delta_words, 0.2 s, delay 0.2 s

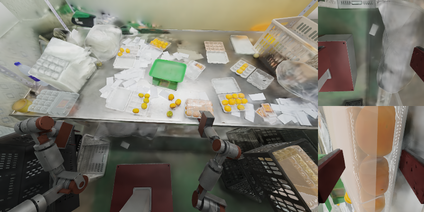R 303 711 286, 8 63 77, -7 78 -63, 58. L -593 748 131, 2 100 2, 0 -2 100, 84. Camera 764, 0 89 46, 100 0 0

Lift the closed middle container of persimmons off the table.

R left 8 up 15 near 52 tipnear 5 tipleft 1 close 40 L left 2 down 1 near 1 tipaway 0
